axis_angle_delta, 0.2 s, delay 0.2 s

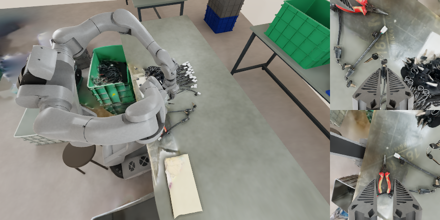R 391 -81 65, 0 0 -100, 97 26 0, 61. L 543 91 64, 12 7 -99, -48 88 1, 18. Camera 302 -506 949, 15 49 -86, 96 -29 1

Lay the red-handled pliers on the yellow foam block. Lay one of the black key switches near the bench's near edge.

right position: -0.1 0.1 -1.7; rotation: 0.09 0.05 0.99 0.4; gripper: 6.3
left position: 0.0 0.0 0.0; gripper: 0.0
